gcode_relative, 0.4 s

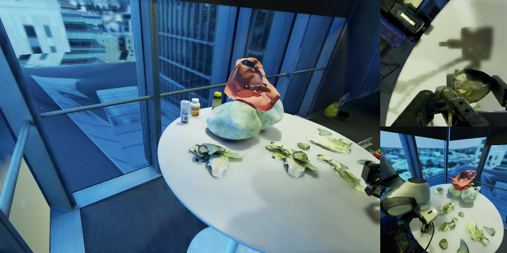R 328 -115 48, 0 -3 -100, 73 68 -2, 54. Camera 312 557 444, 73 -48 -48, -53 -85 5

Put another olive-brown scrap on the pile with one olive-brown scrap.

G91 G1 X51.1 Y2.0 Z8.9 A0.2 B-0.3 C5.3 S52.8
